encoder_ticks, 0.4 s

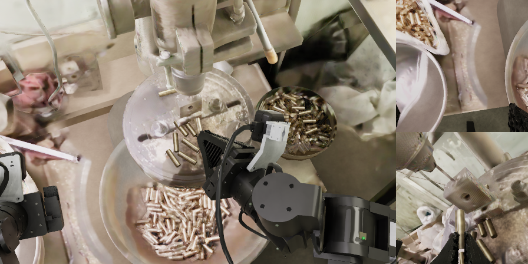R joints 67 91 105 -30 41 55, 276 52 444, 89 41 -21, 16 -70 -69, 7. L joints 12 77 100 -84 5 11, 276 358 312, 48 2 -88, 0 -100 -2, 94. Camera 13 120 1042, 42 -9 -90, -21 -98 0
2809,3083,3243,1711,2513,2675,7,2188,2923,3183,1092,2106,2175,94

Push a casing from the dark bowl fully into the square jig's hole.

2785,3089,3258,1698,2476,2674,0,2188,2923,3183,1092,2106,2175,94
